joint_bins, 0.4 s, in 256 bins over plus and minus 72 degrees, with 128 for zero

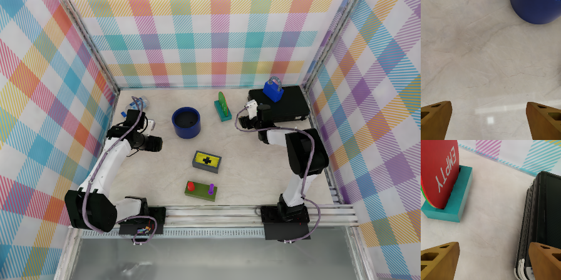R joints 13 104 51 21 -4 -12, 473 -184 98, 81 26 -53, 39 -91 14, 63. L joints -7 69 59 -58 -1 0, 270 273 169, 37 -4 -93, -12 -99 0, 69. Camera -172 1 967, 50 1 -87, -1 -100 -1

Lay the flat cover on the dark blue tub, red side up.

140 132 122 143 136 139 175 128 128 128 128 128 128 188
